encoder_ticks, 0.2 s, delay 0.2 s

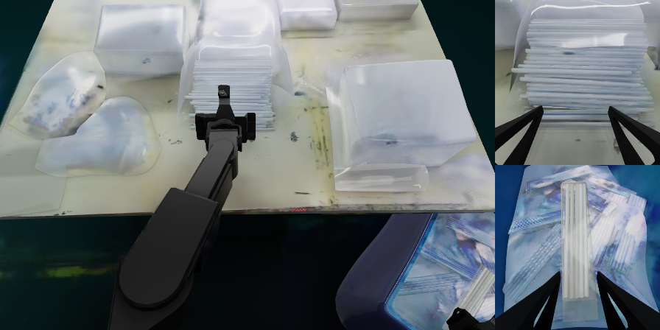R joints 7 33 9 -57 -63 -25 7, 273 -551 316, 45 -46 -76, -72 -69 -1, 55. L joints 75 -6 -97 25 98 19 -20, 766 162 647, 78 2 -63, 1 -100 -1, 99. Camera 331 123 1280, 43 -2 -90, -2 -100 2
2123,2425,2148,1395,1328,1765,2123,55,2897,1978,940,2338,3158,2268,1822,99

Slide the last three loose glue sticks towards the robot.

2106,2414,2152,1445,1329,1781,2115,44,2898,1979,940,2337,3158,2270,1822,100
